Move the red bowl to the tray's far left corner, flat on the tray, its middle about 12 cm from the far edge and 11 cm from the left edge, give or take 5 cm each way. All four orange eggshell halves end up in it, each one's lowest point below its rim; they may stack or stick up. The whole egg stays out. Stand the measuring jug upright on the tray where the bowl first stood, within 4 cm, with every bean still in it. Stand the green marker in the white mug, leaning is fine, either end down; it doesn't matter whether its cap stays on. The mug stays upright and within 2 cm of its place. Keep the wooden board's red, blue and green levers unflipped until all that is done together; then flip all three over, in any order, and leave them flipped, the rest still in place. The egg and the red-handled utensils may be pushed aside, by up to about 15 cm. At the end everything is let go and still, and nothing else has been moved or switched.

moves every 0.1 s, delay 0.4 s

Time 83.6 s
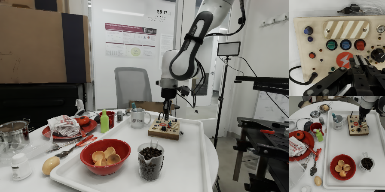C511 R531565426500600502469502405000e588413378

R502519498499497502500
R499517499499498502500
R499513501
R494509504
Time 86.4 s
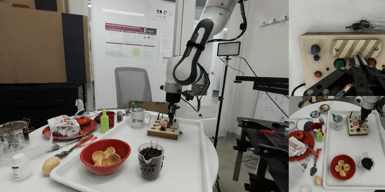C511 R537571428500600499471499404000e590416382

R507497513
R503497507
R497499502
R492500501
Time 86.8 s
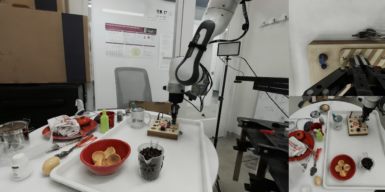C511 R542572431500600499470499405000e592416383

R489500502
R487501503
R491501502
R495502501
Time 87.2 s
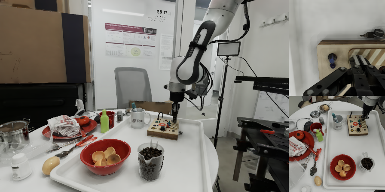C511 R543571434500600500470499405000e593416384

R498502500
R499502499
hold
hold
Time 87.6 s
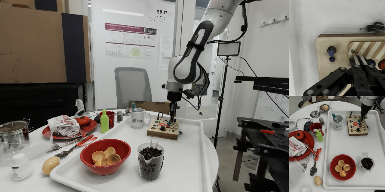C511 R539571435499600499471499404000e593417385

hold
hold
hold
R505489500
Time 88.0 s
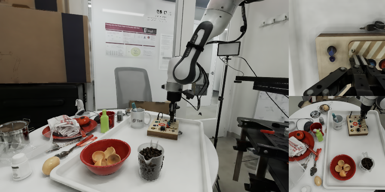C511 R539571435499600499471499404000e592418385

R507477499
R502464497
R497452493
R486445487
